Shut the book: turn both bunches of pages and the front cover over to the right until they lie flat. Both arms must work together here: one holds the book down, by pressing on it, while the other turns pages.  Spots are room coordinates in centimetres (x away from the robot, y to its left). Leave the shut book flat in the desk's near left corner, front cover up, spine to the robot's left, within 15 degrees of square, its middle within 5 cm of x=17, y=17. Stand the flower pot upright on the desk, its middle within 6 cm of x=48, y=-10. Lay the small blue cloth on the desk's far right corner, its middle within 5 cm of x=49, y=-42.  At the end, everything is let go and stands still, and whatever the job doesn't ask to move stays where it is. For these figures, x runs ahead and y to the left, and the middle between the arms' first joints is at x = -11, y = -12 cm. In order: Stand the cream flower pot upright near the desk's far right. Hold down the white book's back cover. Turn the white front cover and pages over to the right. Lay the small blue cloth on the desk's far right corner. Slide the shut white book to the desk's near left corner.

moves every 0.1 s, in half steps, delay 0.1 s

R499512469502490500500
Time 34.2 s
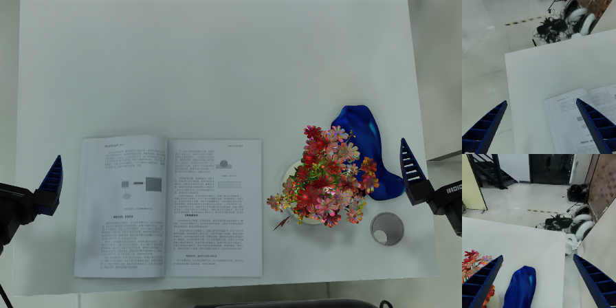C580 R579703295470530590595500532102e573684170 L421703287516558580598500480102e431694178

R495522439504480503500
R501546411500476502500e529454454
R497552400502472502500e533454456
R487570399497472504500
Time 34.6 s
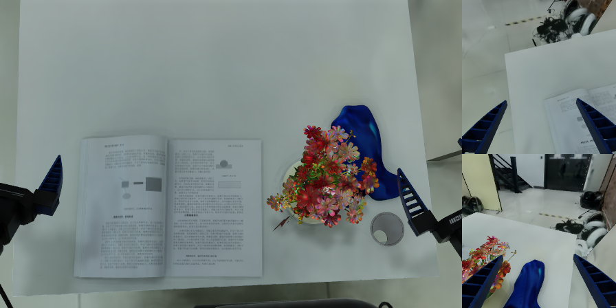C580 R577706283455525586588499547102e576680166 L421703287516558580598500480102e431694178

R478572408499474504500
R465576424501478504500
R457582435501482504500e514494500
R447584448501484506500e519498505
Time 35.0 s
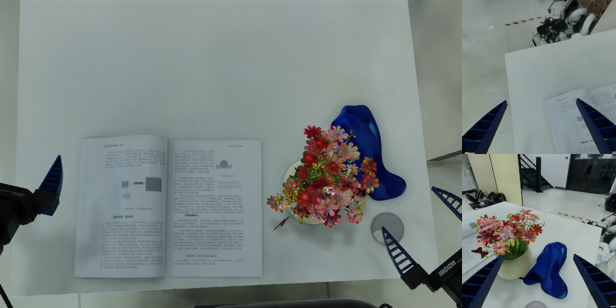C580 R571720266440523577578498562102e577677163 L421703287516558580598500480102e431694178

R445592447497484504500
R453570463499486504500
R463550476499490504500
R481526491e515498506
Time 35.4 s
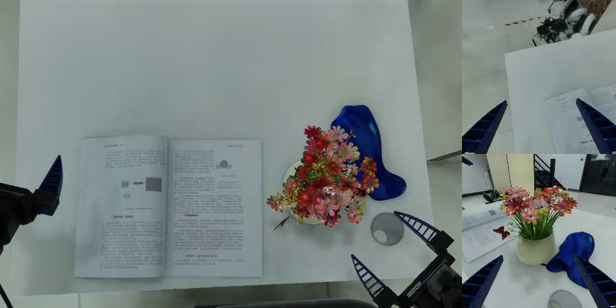C580 R562736257432522570571500570102e579679165 L421703287516558580598500480102e431694178

R492508497e516492498
R499502496
R499502496
hold
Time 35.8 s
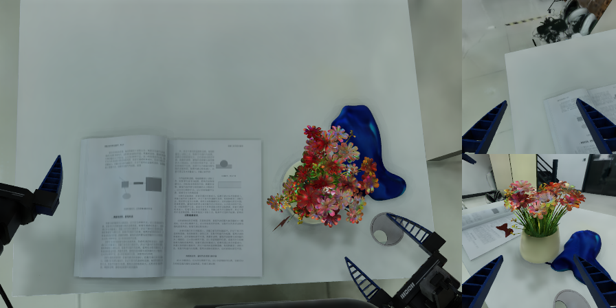C580 R560738256431521569571500571102e581679167 L421703287516558580598500480102e431694178

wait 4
R481506521
R461512545
R444510564
R439510568e502520529
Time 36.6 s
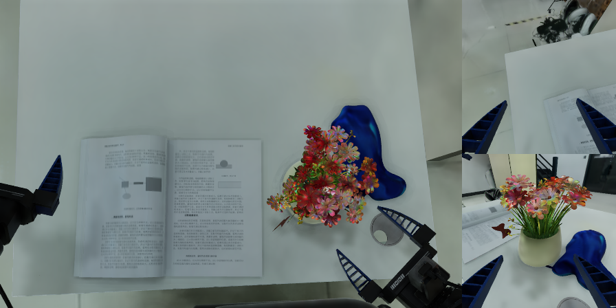C580 R556740261431522569571500571102e580680168 L421703287516558580598500480102e431694178

R442510562e506516527
R446510550
R460508540
R469504534
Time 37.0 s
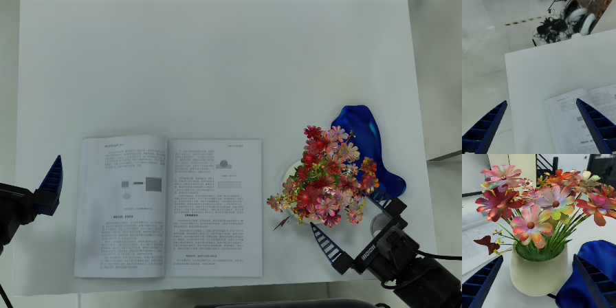C580 R545743272431522569571500571102e580684174 L421703287516558580598500480102e431694178

R474506526e510506516
R474504526e512504514
R475506520
R474504522
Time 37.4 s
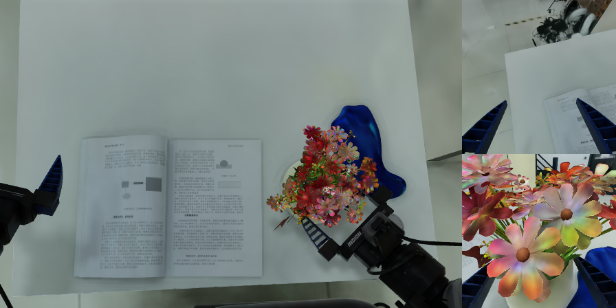C580 R540744277431522569571500571102e580686177 L421703287516558580598500480102e431694178

R483504516
R493500507
Re508498499
hold
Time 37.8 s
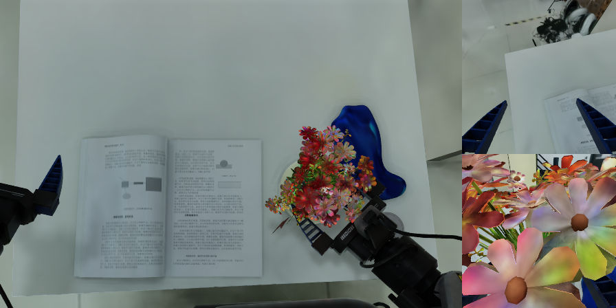C580 R538745280431521569571500571102e580687179 L421703287516558580598500480102e431694178

hold
hold
hold
R498500502500502500460
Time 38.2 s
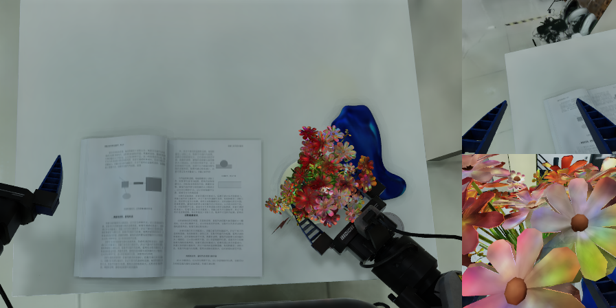C580 R538745280431521569570500571102e581687179 L421703287516558580598500480102e431694178

R498500502500502500460
R500500500500500500460
R500500498500500500460
R500500498500500500460
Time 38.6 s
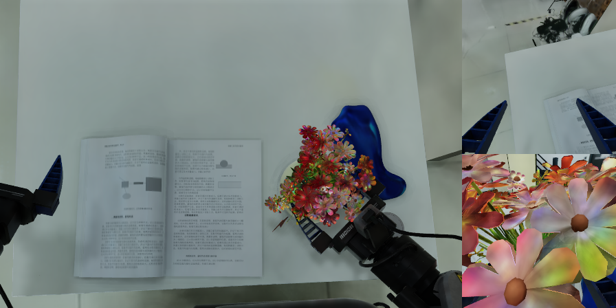C580 R538745280431521569571500571102e580687179 L421703287516558580598500480102e431694178

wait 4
R487478518
R476456537
R464460553
R458480560
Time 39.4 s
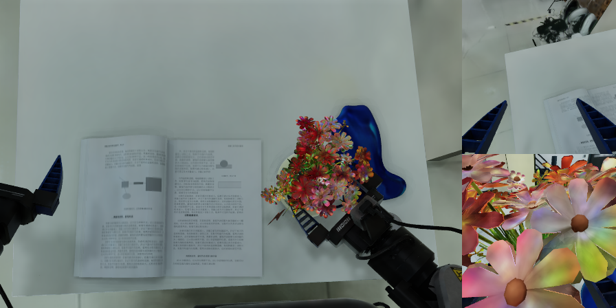C580 R535741284432523569571501570102e581687180 L421703287516558580598500480102e431694178

R464490553
R465494555502502500490
R460496561
R462492553e507512548
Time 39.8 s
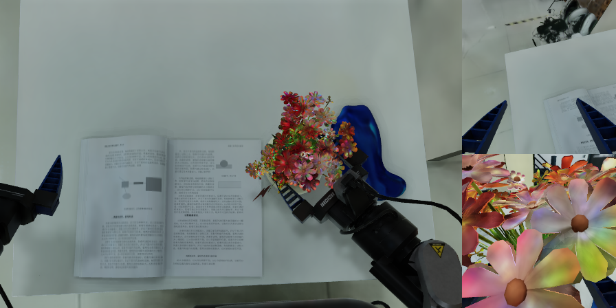C580 R528740295432523570572500569102e581690187 L421703287516558580598500480102e431694178

R463492555e508510552
R463498559
R464492553
R463492555
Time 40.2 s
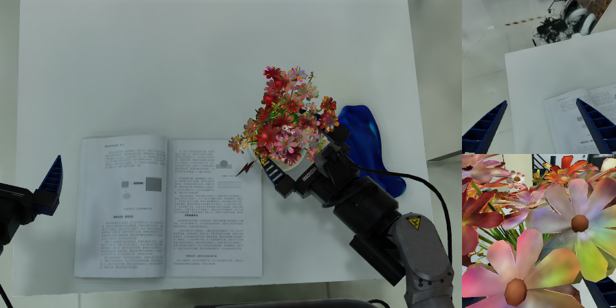C580 R521740305432522570572500569102e581693197 L421703287516558580598500480102e431694178

R460496561502502500490
R463492555
R461492555e490504555
R462494561e488502565
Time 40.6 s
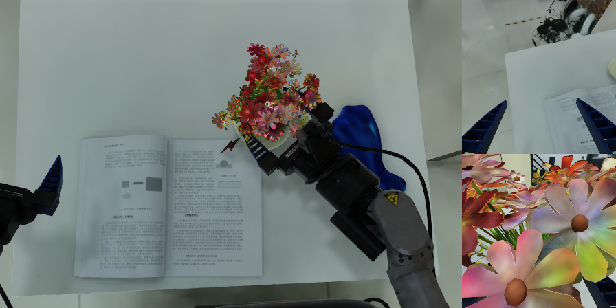C580 R515740316433522571573500568102e578695207 L421703287516558580598500480102e431694178

R465492555
R463492555502502500490
R460494561
R461490555
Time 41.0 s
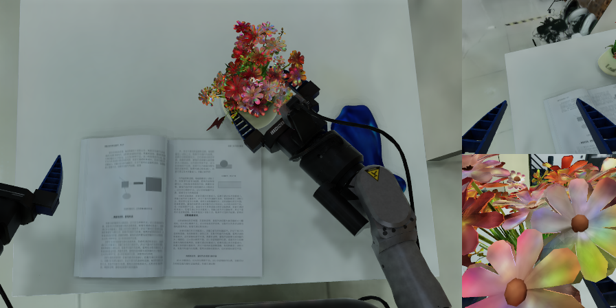C580 R508741326434522572574500568102e574695218 L421703287516558580598500480102e431694178

R463490557
R467494560
R465490555e471486560
R470492548500502502490e474486553
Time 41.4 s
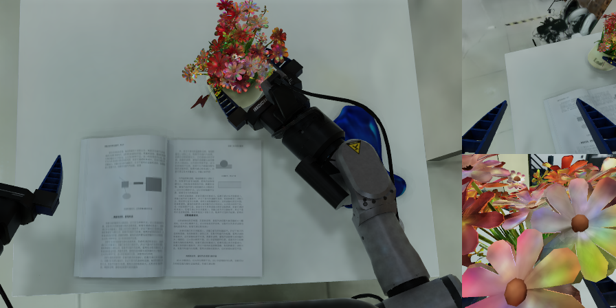C580 R501741337434522572574500568102e567694228 L421703287516558580598500480102e431694178

R476500539
R479500531
R484498528
R486496524
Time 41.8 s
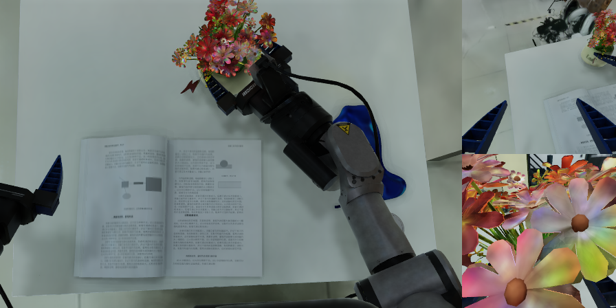C580 R497742343435523572574500567102e561691236 L421703287516558580598500480102e431694178

R491498519
R494500513
R495504509
R495502509
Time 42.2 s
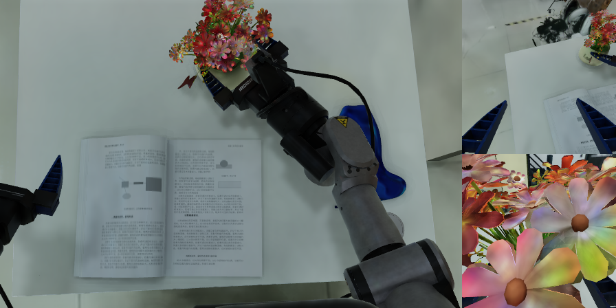C580 R496744345435523572574500567102e558690240 L421703287516558580598500480102e431694178

R495500509e496488524
R494500511e496486524
R495502505
R495496503
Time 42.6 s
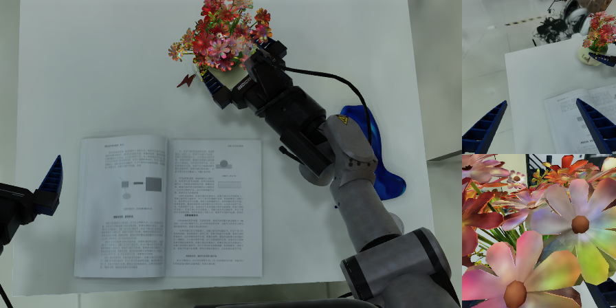C580 R495745346435522572574500567102e556688243 L421703287516558580598500480102e431694178

R497496504
R497496504
R498496502
R498496502
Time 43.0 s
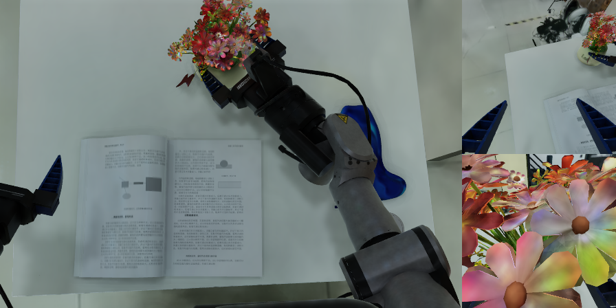C580 R495745346435522572574500567102e556688244 L421703287516558580598500480102e431694178

R498496502
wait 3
R500500502502500500514
hold
R509494493
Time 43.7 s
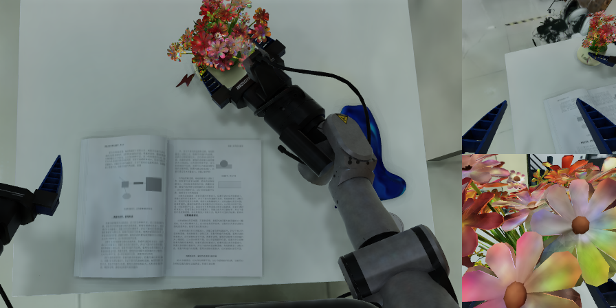C580 R495745347434521572574500567102e556688243 L421703287516558580598500480102e431694178

R519492481
R529494466
R534492463
R541492454e576512451
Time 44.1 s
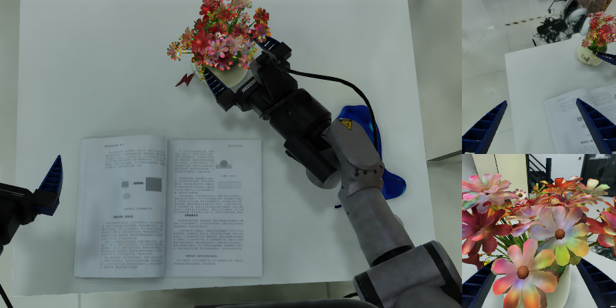C580 R498741343434521573574501567102e563691237 L421703287516558580598500480102e431694178

R551492445e581506447
R544500448
R536500461
R521502481
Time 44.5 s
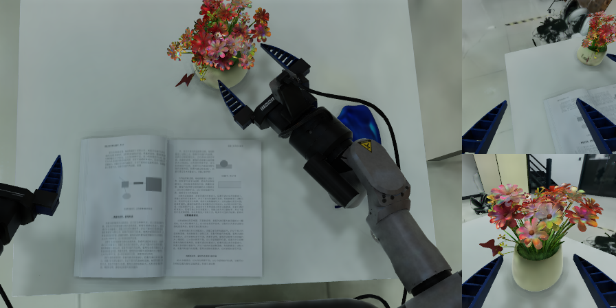C580 R505738334434521572574501567102e576692228 L421703287516558580598500480102e431694178

R511506494
R506506499
R506506499
R508508501
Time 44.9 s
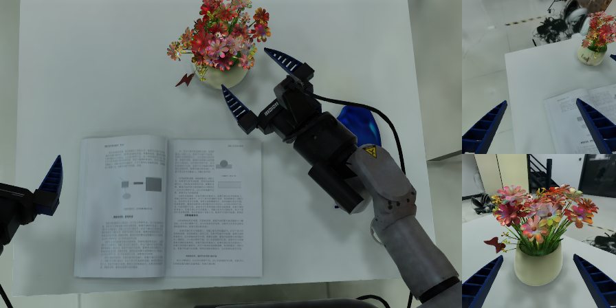C580 R507738333434521572574500567102e578692226 L421703287516558580598500480102e431694178

R508508501
R506506501
hold
hold
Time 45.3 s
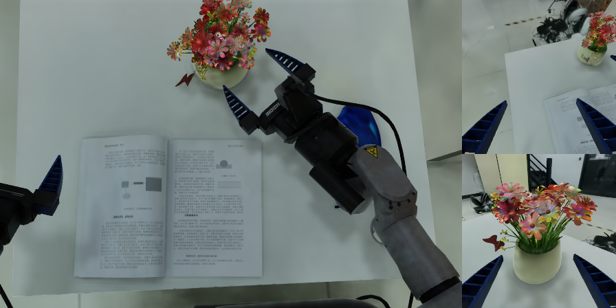C580 R507738333434521572574500567102e579692226 L421703287516558580598500480102e431694178

R505504466495492495460
R507506430492484489460
R509510398493476483460
R506512382491472482460
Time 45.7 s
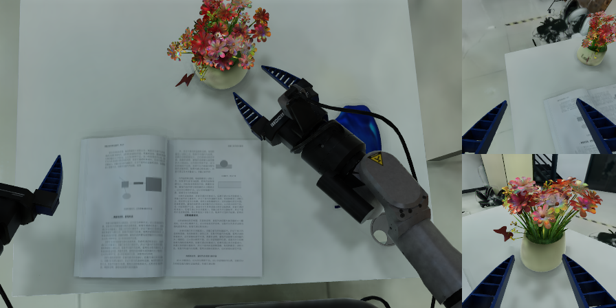C580 R509739324431527567569499572063e588688225 L421703287516558580598500480102e431694178

R508512378489472480460
R508510378489470480460
R506506380489470480475
R508508382489472480492
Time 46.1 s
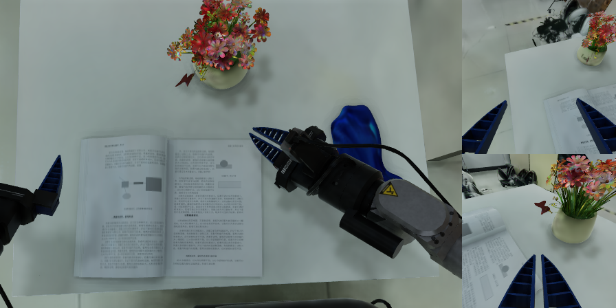C580 R511742300424542550554497584004e606675227 L421703287516558580598500480102e431694178

R508506380491470482500
R510506380489470482500
R507514388489474482500
R504518395492474485500
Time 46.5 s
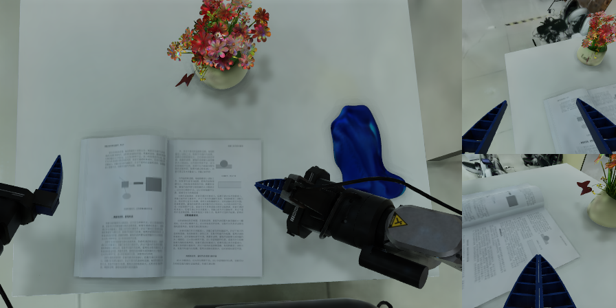C580 R513744277423555532537498593000e614661234 L421703287516558580598500480102e431694178

R493532414494482489500
R488544435495490493500e481514521
R479546452496494497500
R481548467
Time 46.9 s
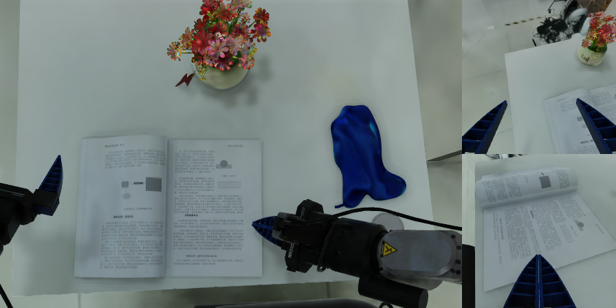C580 R511751261424562521526500596000e613659240 L421703287516558580598500480102e431694178

R488528484
R497510491
hold
hold
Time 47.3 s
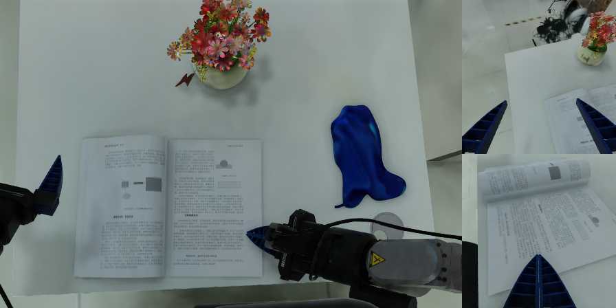C580 R509756258424562520526501597000e610663239 L421703287516558580598500480102e431694178

hold
R498504498
R497510495
R495514493
R499518496
R498518498
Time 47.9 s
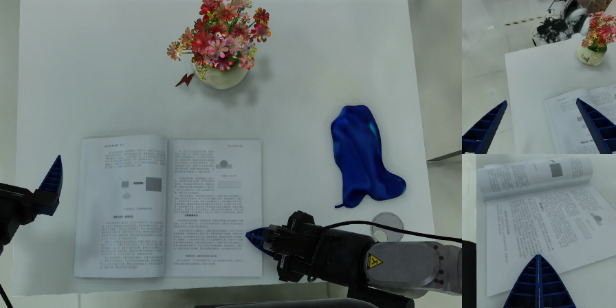C580 R509758257424562520526500597000e610665238 L421703287516558580598500480102e431694178

R500516498
R500508498
R503510496
R503516496
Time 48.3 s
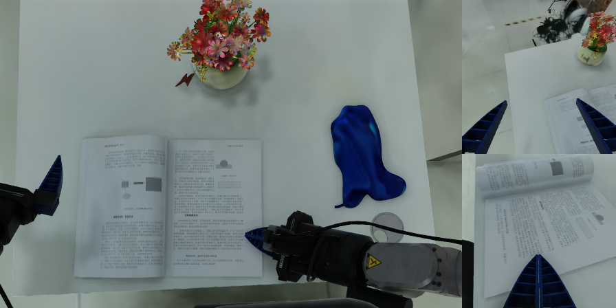C580 R509759257424562520526500597000e609667237 L421703287516558580598500480102e431694178

R503516496
R505516495
R500500500500500500500
R500500500
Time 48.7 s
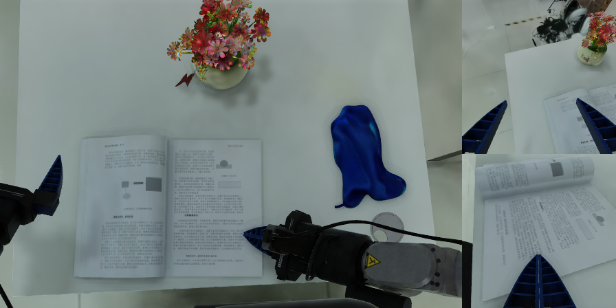C580 R508758258423561520525499597000e609667236 L421703287516558580598500480102e431694178

R501502496
R501496496
R498494498e501494508
hold
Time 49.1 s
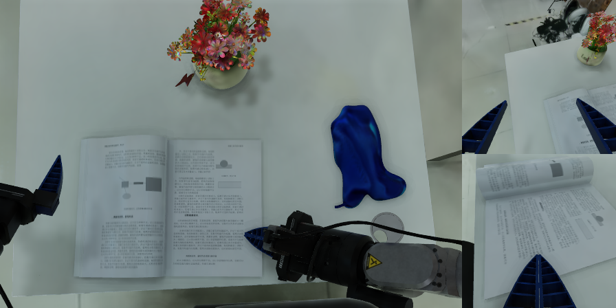C580 R509758257423561520526500597000e610667236 L421703287516558580598500480102e431694178

hold
hold
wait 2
R500502500
R500506500
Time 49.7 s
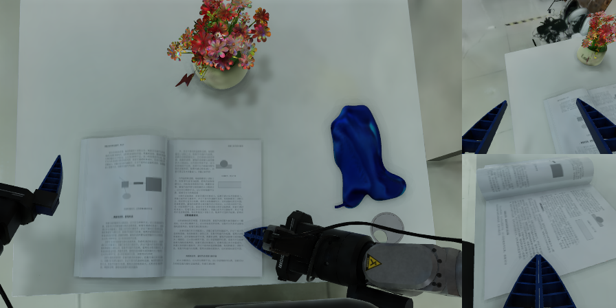C580 R508758257423561520525499597000e609667237 L421703287516558580598500480102e431694178

R500508500
R500510500
R500510500
R502508500
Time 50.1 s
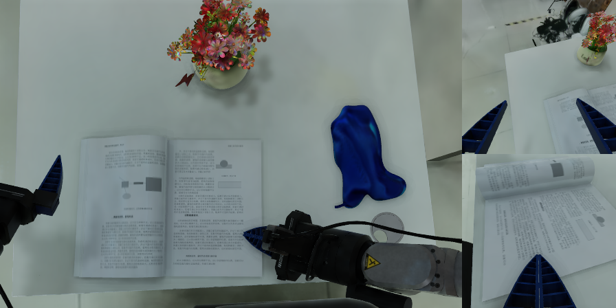C580 R508759258423561520525499597000e609667236 L421703287516558580598500480102e431694178

R504508499
R504510499
R504510499
R507510497
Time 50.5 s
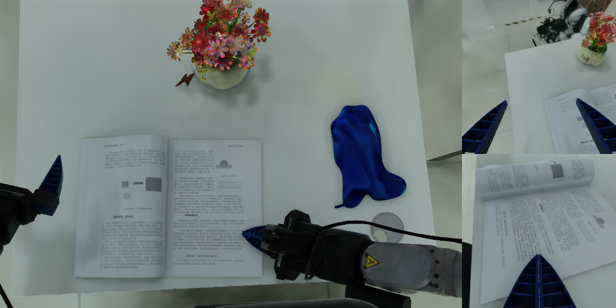C580 R507759258423560520525499597000e609668235 L421703287516558580598500480102e431694178

R507510497
R507510497
R507510497
R507510497
R507510497
R507510497
R507508497
R507508497 L507504497500502498500e501498496
R507508497 L526518490497510495500e500494486
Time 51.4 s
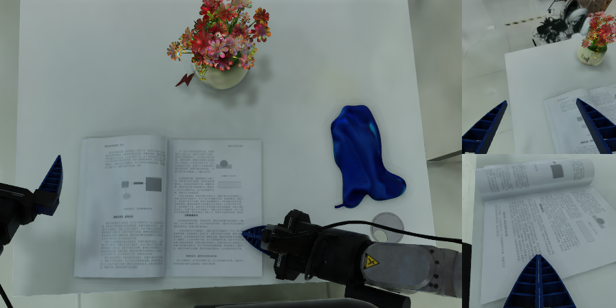C580 R507759258423560520525499597000e609668235 L421703287516558580598500480102e431694177

R507508497 L550538479494518489500e500490474
R507508497 L570552466493524483500e502482460
R507506497 L587562448492526474500e504474446
R507506497 L595564433491526468500e503466438
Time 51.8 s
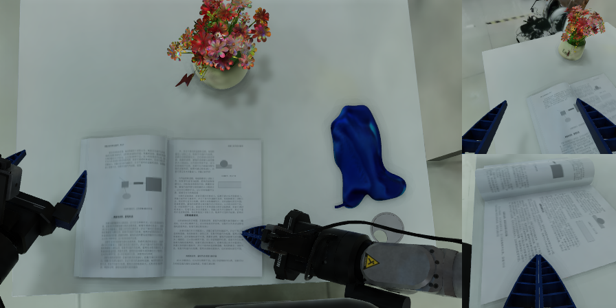C580 R507759258423560520525499597000e609668235 L433710282533557575594490466102e431691171

R507506497 L597562420490522462500e504460432
R507508497 L595558409488514458500e507454430
R507510497 L585554404487506455500e510446431
R507510497 L572548402485496453500e510442433
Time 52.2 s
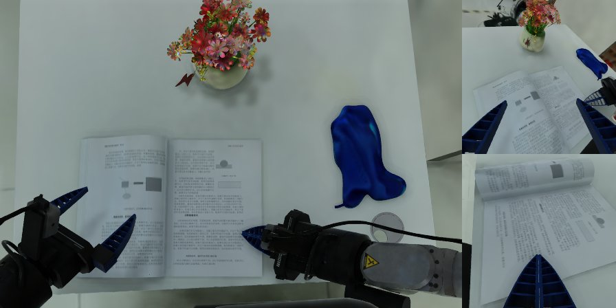C580 R507759258423560520525499597000e609668235 L453721266558548566582464455102e432683158

R507512497 L555544401480488457500e512438437
R507512497 L539544401478480460500e515436442
R507512497 L527544405477474466500e514436448
R509510497 L518546408474472472500e515438456
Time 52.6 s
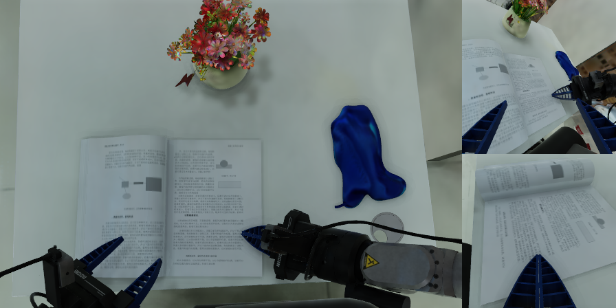C580 R507759258423560520525499597000e609668235 L463729248563537568571436469102e435671146

R509508497 L511542415475474478500e513444466
R509508497 L505538424478478485500e510452473
R507508497 L505530440481482491500e507464481
R507508497 L504518462489490494500e506476489
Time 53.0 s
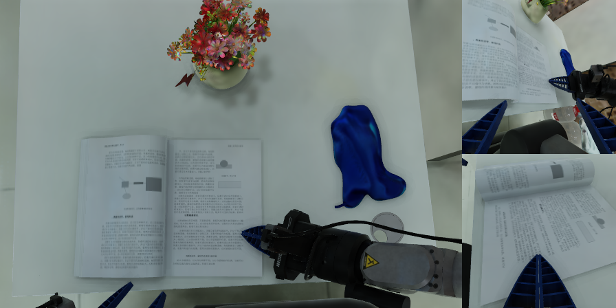C580 R507759258423560520525499597000e609668235 L464737232556539573564424491102e437661140

R509508497 L502506484494496497500e503492496
R509508497 L501502496
R507508497
R507510497
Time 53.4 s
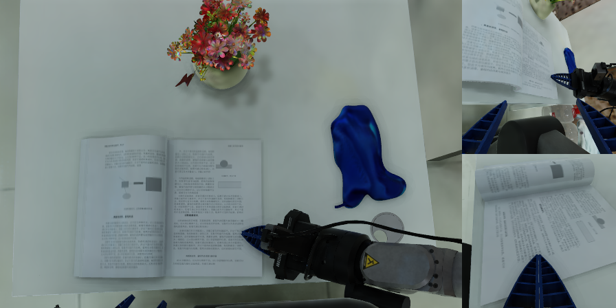C580 R507759258423560520525499597000e609668235 L465738229555541573563423497102e438658138

R509512497
R509512497
R509512497
R509512497
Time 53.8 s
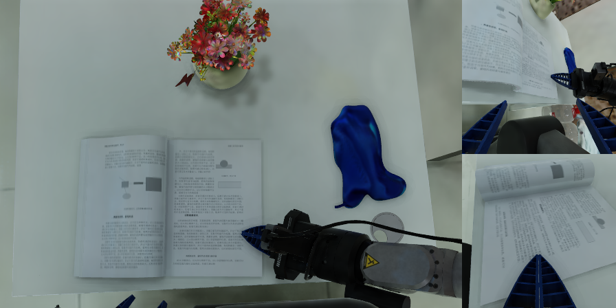C580 R507759258422560520525499597000e609668235 L465738229555541573563423497102e438658138

R509510497
R509510497 L498520512
R509508497 L498540524
R509508497 L499544536502502500500
R507508497 L502536541
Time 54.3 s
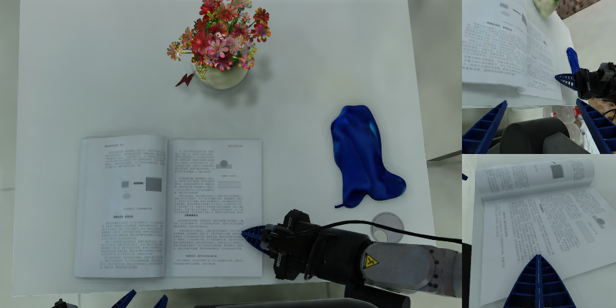C580 R507759258423560520525499597000e609668235 L465743231555542573563423496102e437663141

R507508497 L501520547
R509508497 L503506549
R509508497 L500490540
R509508497 L497480532504502501500
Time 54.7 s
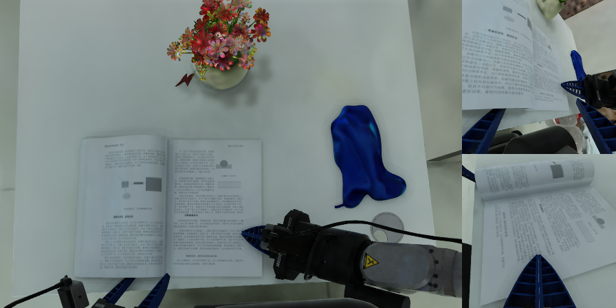C580 R507759258423560520525499597000e609668235 L465747240555541573563423496102e434669145

R509510497 L497466518
R509512495 L498452514506502501500
R507512495 L507444509510504501500
R507512493 L515444508510504503500
